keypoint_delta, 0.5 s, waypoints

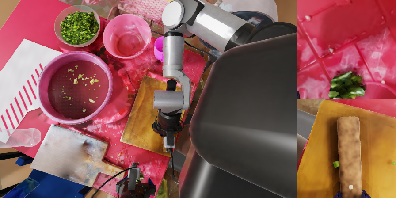R 78 800 -12, 1 87 -50, -100 0 -1, 19. L -45 783 -194, 8 95 32, 100 -6 -8, 93. Camera 841, 0 98 21, 100 0 0

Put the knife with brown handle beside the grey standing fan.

R502490501480499499518499500 L470483565496442602533520477
